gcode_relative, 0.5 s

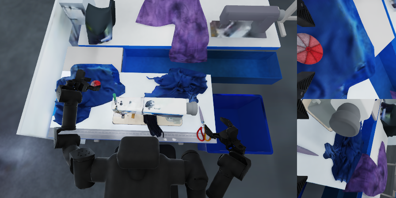R 273 -442 148, 75 33 -58, 40 -92 0, 108. L 579 366 53, 47 -33 -82, -57 -82 0, 92. Camera 68 -50 1209, 31 1 -95, 0 -100 -1

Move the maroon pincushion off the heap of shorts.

T2 G91 G1 X0.3 Y1.2 Z0.5 A0.0 B-0.1 C-0.1 S39.9
